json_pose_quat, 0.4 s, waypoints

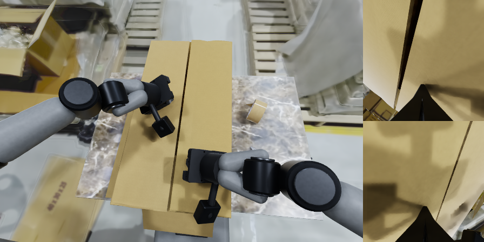R 297 7 277, 23 54 -81, -8 84 54, 0. L 484 72 276, 42 -39 -82, -23 83 -51, 0. Camera 212 -12 729, 40 9 -91, 7 -99 -7
{"right": {"position": [0.297, 0.007, 0.277], "rotation": [0.121, -0.003, 0.951, 0.285], "gripper": 0.000}, "left": {"position": [0.484, 0.072, 0.276], "rotation": [0.182, -0.169, 0.938, -0.241], "gripper": 0.000}}

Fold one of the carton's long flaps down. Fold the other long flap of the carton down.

{"right": {"position": [0.297, 0.007, 0.267], "rotation": [0.125, -0.003, 0.950, 0.287]}, "left": {"position": [0.484, 0.070, 0.268], "rotation": [0.179, -0.167, 0.940, -0.239]}}
